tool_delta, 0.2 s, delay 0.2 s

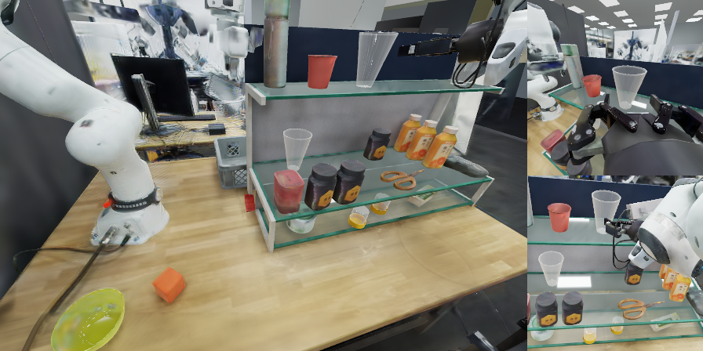R 368 12 621, -63 16 76, 77 -2 64, 89. Camera 537, 1 55 84, 100 -3 0

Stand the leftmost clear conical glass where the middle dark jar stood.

R484508516501496502500
